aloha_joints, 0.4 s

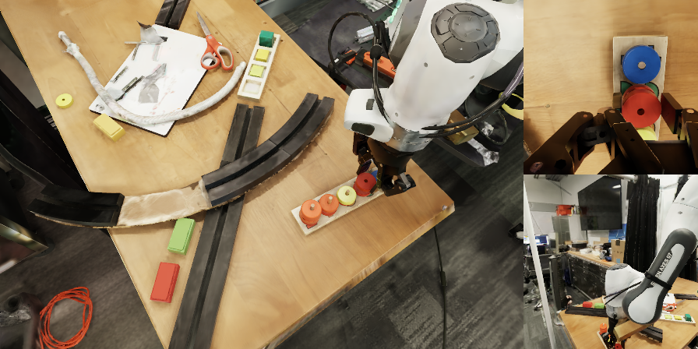R joints 11 13 10 -142 -7 154 43, 446 175 45, -1 0 -100, 28 96 -1, 36. Camera 800 242 635, -32 -33 -89, -71 70 0
[0.190, 0.220, 0.169, -2.473, -0.129, 2.693, 0.758, 0.44]

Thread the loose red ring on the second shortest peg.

[0.190, 0.230, 0.168, -2.473, -0.129, 2.709, 0.758, 0.00]
